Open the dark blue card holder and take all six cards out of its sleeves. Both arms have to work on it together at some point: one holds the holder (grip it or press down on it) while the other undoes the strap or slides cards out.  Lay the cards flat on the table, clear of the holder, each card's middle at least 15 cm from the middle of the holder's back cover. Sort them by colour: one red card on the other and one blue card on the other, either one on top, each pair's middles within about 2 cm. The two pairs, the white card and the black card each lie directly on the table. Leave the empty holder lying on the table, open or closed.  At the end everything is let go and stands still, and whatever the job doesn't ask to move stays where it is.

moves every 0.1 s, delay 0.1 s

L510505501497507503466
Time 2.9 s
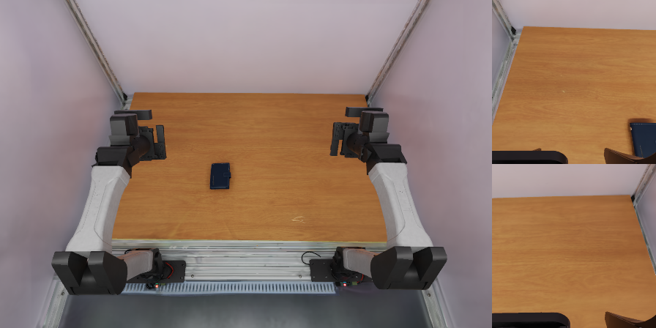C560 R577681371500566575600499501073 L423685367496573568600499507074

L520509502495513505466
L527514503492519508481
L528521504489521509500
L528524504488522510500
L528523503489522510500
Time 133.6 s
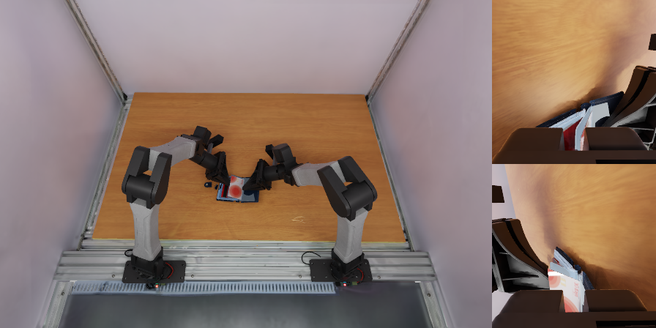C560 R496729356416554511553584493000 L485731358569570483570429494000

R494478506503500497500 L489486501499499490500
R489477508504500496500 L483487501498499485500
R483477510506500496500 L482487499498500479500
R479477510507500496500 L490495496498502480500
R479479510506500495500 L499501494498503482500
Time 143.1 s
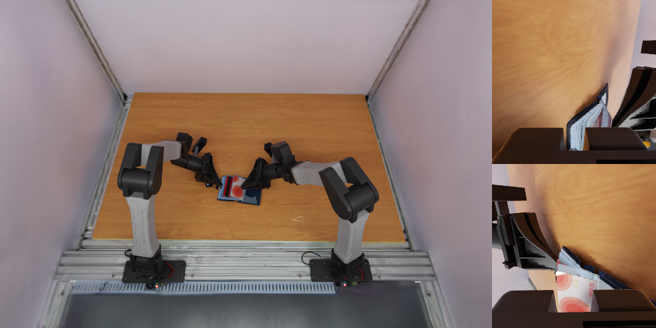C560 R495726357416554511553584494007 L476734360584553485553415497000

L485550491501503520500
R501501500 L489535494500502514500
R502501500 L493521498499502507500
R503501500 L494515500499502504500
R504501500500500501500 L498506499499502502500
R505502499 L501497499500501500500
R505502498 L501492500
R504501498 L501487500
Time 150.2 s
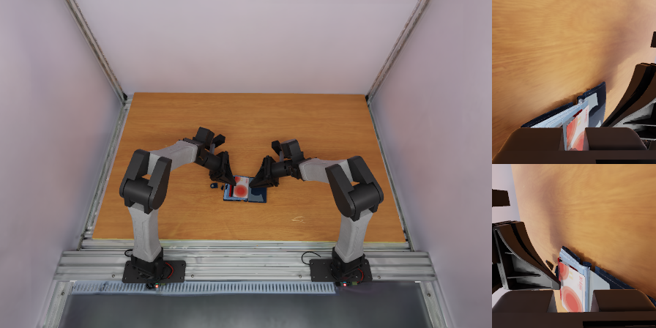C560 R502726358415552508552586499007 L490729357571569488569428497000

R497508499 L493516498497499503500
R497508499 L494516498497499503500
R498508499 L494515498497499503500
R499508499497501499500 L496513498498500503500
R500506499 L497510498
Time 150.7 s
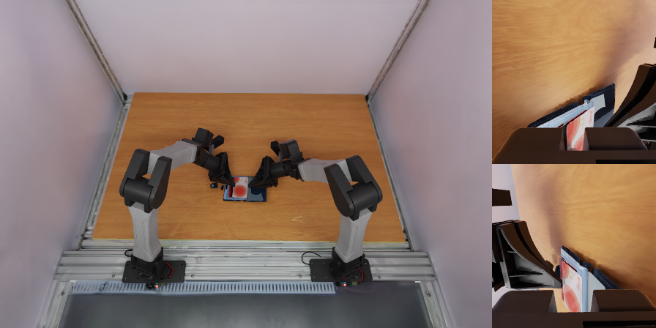C560 R502726358415552508552586498007 L489730357571569488570428498000

R500504500 L498509498
R500503500 L498509498
R501502500 L498509498
R501502500 L498509498
L498508498
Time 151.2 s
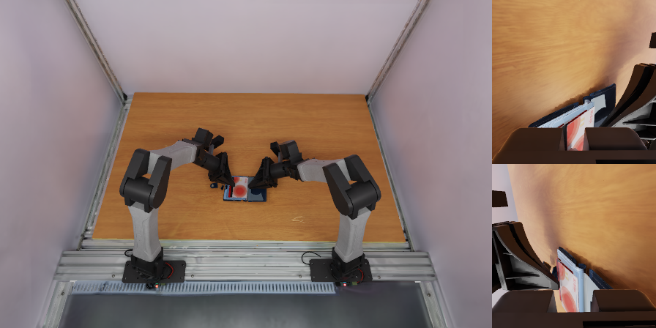C560 R502727358415552508552585496007 L489730357571569488569428498000

L498508498
R500503499500500500505 L498508498
R500505499500500500505 L498508498
R499506498 L498508498
R498506497 L498508498
R498504497 L498508498
R500503497 L498508498
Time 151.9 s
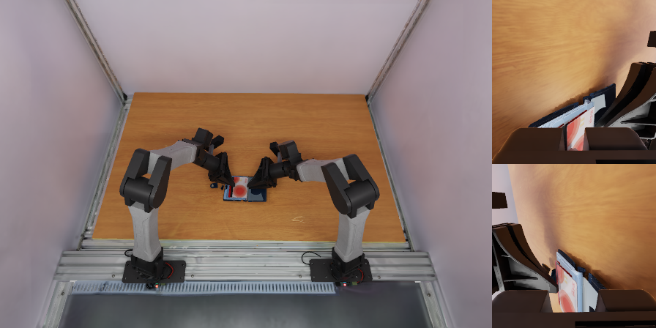C560 R501728358415552508552586497011 L489730357571569487569428498000

R501502498 L498508498
R501502498 L498508498
R501502498 L498508498
R501502498 L498508498
R501502498 L498508498
R501502498 L498508498
R501502498 L498508498
R501502498 L498508498
R501502498 L498508498
R501502498 L498508498
R501502498 L498508498
R501502498 L498508498
L498508498
L498508498
L498508498
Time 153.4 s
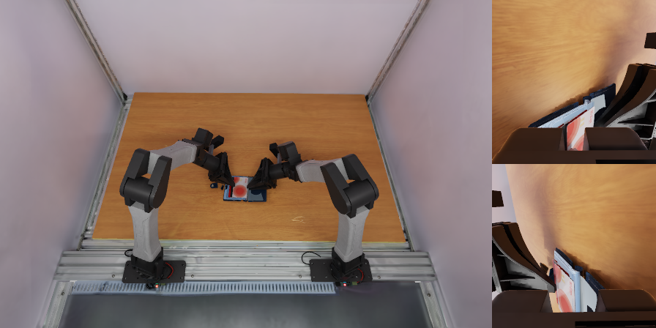C560 R501729358415552508552585496011 L489730357571569487569428498000

L498508498
R498501500 L498508498
R496503500 L498508498
R494504500 L498508498
R493504500 L499508498
R495502500 L498508498
R496500501 L498508498
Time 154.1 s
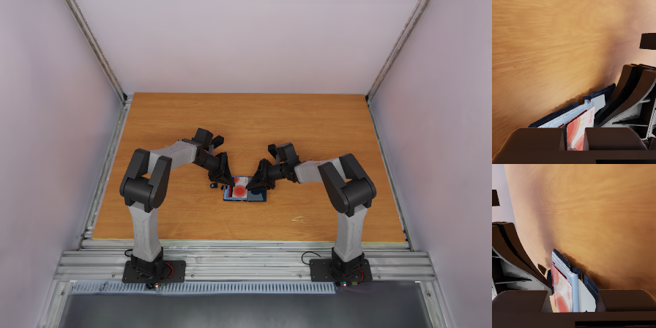C560 R499731357415552507552585496011 L489730357571569487569428498000

R498499502 L498508498
R498499501 L498508498
R498499502 L498508498
R498499502 L498508498
R498499502 L498508498
R498499502 L498508498
R498499502 L499508498
R498499502 L498508498
R499499502 L498508498
R499499502 L498508498
R499499502 L498508498
R499499502 L498508498
R499499502 L498508498
L498508498
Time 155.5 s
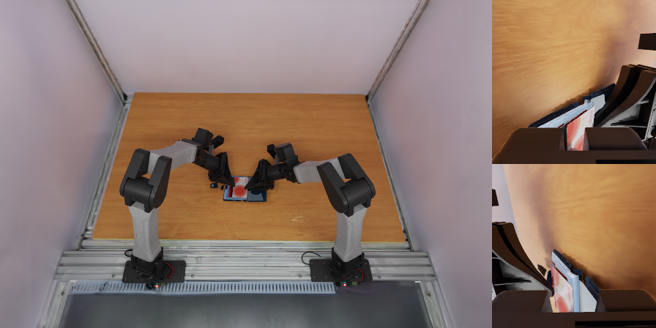C560 R499731357415552507552585496011 L489730357571569487569428498000

L498508498
L499508498
L498508498
L498508498
L498508498
R501499501500500500495 L498508498
R501499500500500500495 L498508498
R501500500500500500493 L498508498
R502501500500500500494 L498508498
R502501500500500500495 L498508498
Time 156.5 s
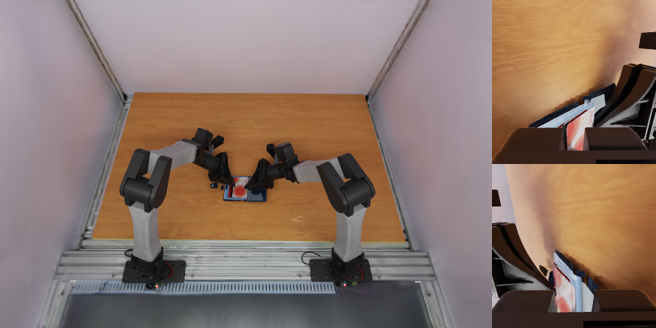C560 R498730358415552507552585497007 L489730357571569487569428498000

L499508498
L498508498
L498508498
L499508498
L498508498
L498508498
L498508498
L498508498
L498508498
R500501499500500500514 L499508498
L498508498
L498508498
R501502499499501499489 L498508498
R501502499499501499492 L498508498
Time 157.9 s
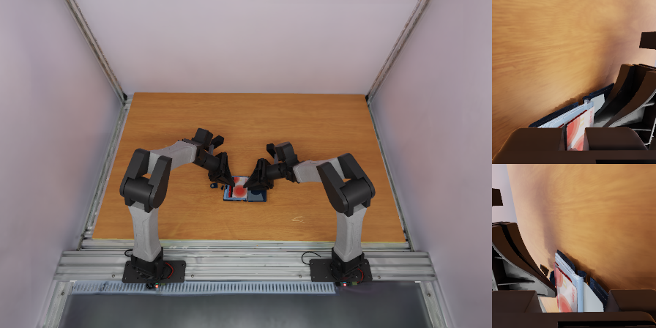C560 R498730358415551507551586497016 L489730357572569487569428498000

R501501498 L498508498
L498508498
R500500498 L498508498
R500500498 L498508498
R500500498 L498508498
L498508498
L498508498
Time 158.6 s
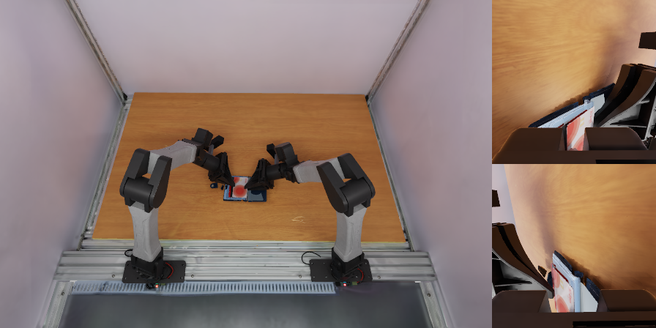C560 R498731358415552508552585497012 L489730357572569487569428498000

R501498499 L498508498
R502497499 L498508498
R503497499 L498508498
R503496499 L498508498
R503496498 L498508498
R503496499 L498508498
R503496499 L499508498
R503496499 L498508498
R503496499 L498508498
R502496499 L498508498
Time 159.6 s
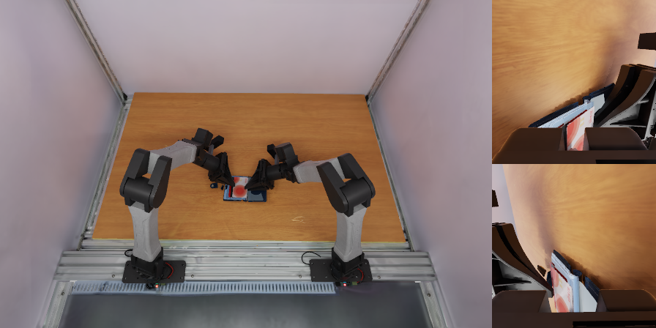C560 R499731358415552507552585496012 L489730357572569487569428498000

R502496500 L498508498
R501496500 L498508498
R500496501 L498508498
R500497501 L498508498
R499497502 L498508498
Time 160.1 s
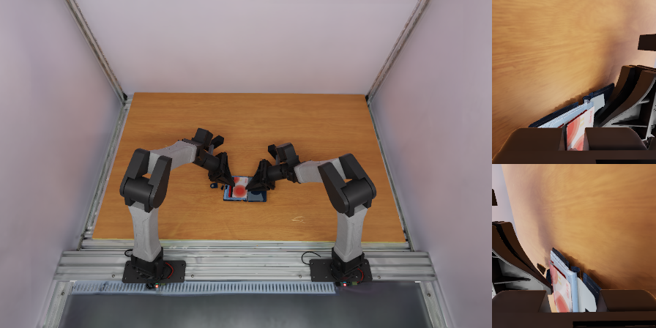C560 R500731357415553507552585495012 L489730357572569487569428498000

R499497502 L498508498
R499497502 L498508498
R499497502 L498508498
R499497502 L498508498
R499498502 L498508498
R499498501 L498508498
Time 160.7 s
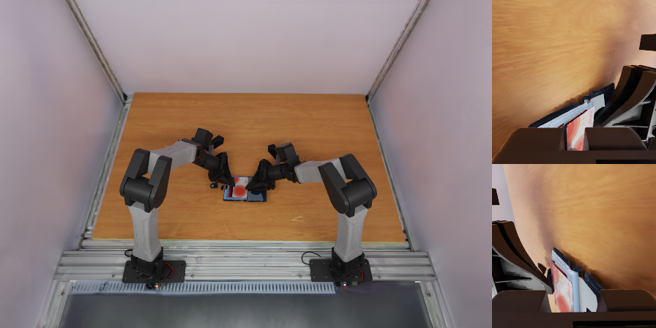C560 R500730357415552507552585496012 L489730357572569487569428498000

R499499501 L498508498
R499499501 L498508498
L498508498
L498508498
L498508498
L498508498
L498508498
L498508498
R499499501500500500495 L498508498
R499499501500500500495 L498508498
R499499501500500500493 L498508498
L498508498499500503500
L498508498499500503500
L499508498
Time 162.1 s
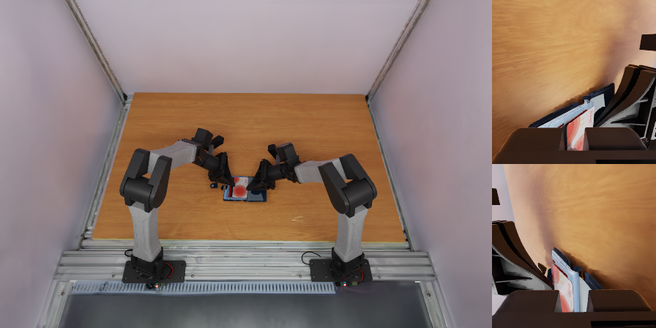C560 R500730357415553507552585496002 L489730357572569487569428498000

L498508498
L498508498
L498508498
L498508498
L498508498499500503500
L498508498
L498508498499500503500
L498508498499500503500
L498508498499500503500
L498508498499500503500
L498508498499500503500
L498508498499500503500
R501499501 L498508498499500503500
R503499501 L499508498499500503500
R504498500 L498508498499500503500
R505498500 L498508498499500503500
R508497500 L498508498499500503500
R511497500 L498508498499500503500
R512496500 L498508498499500503500
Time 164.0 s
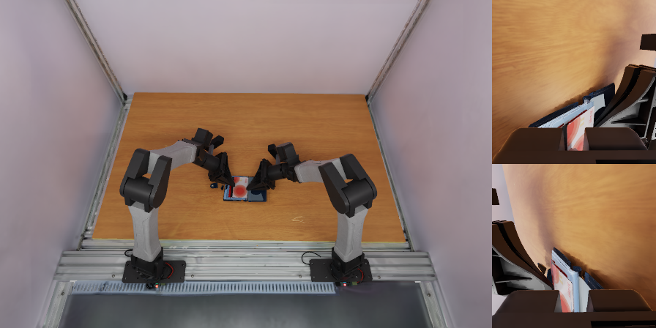C560 R500730357415553507553585496002 L489730357572568487569427498000

R513496499 L498508498499500503500
R511499496 L498508498499500503500
R510500493 L498508498499500503500
R511501491 L498508498499500503500
R509502491 L498508498499500503500
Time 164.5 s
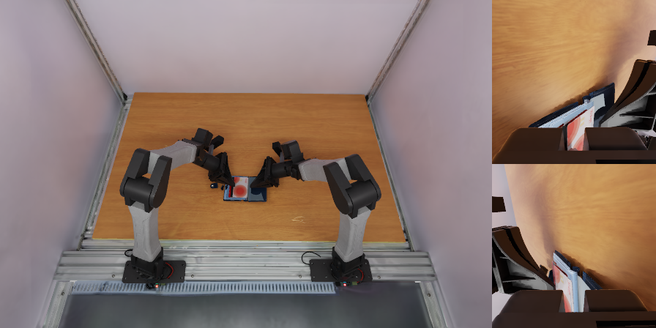C560 R503729359416553509553585496000 L489730357572568487569427498000

R506502491 L498508498499500503500
R505504490 L498508498499500503500
R504504489 L498508498499500503500
R504504490 L498508498499500503500
R504504490 L498508498499500503500
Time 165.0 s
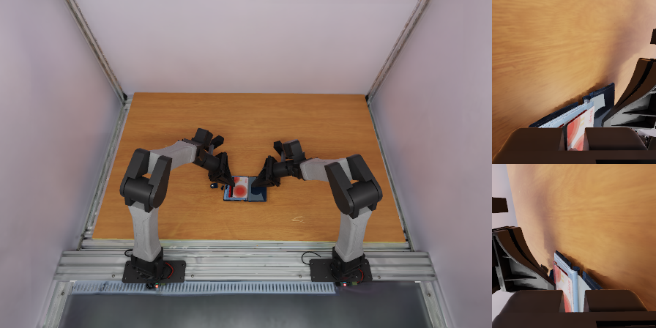C560 R504728359415552509552585497000 L489730357572568487569427498000

R505504490 L498508498499500503500
R504505491 L498508498499500503500
R503505493 L498508498499500503500
R502503496 L498508498499500503500
R501502498 L498508498499500503500
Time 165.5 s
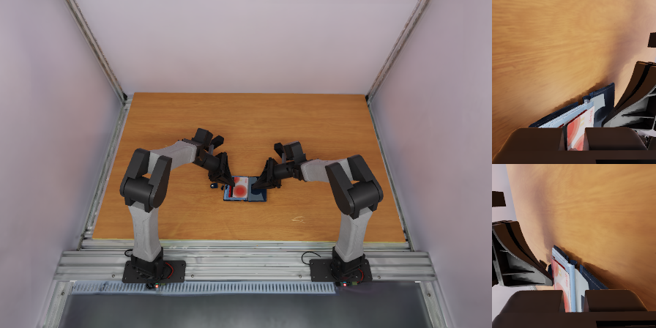C560 R505729357415552507552585497000 L489730357572568487569427498000

L498508498499500503500
L498508498499500503500
L498508498499500503500
L498508498499500503500
R497500500500500500514 L498508498499500503500
R495499500500500500511 L498508498499500503500
R492498501500500500510 L498508498499500503500
R490498502 L498508498499500503500
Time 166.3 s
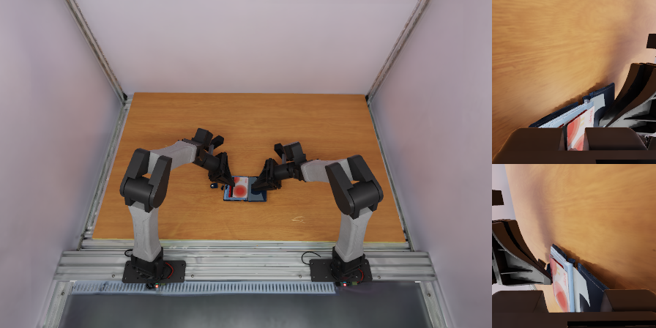C560 R505729357415552507552585496013 L489730357572568487569427498000

R488499502 L498508498499500503500
R486501503 L498508498499500503500
R487503504 L498508498499500503500
R488504505 L498508498499500503500
R489506505 L498508498499500503500
